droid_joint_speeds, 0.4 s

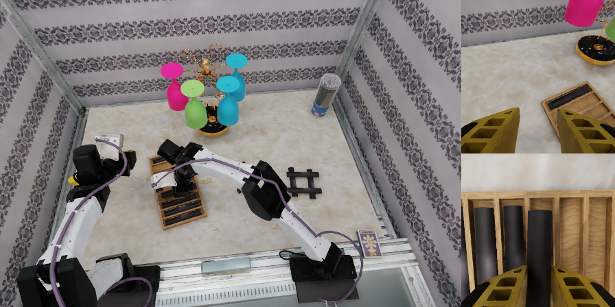R joints 54 141 123 -56 -15 -48, 280 160 45, -6 36 -93, 97 23 3, 19. L joints 10 65 38 -4 16 9, 358 309 189, 85 -15 -50, -17 -98 0, 33. Camera -127 -14 933, 53 -2 -85, -5 -100 0

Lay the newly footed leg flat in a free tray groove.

[-0.01, 0.00, -0.04, 0.02, -0.01, 0.00, 1.00, 0.00, 0.00, 0.01, -0.01, 0.00, 0.01, 0.63]
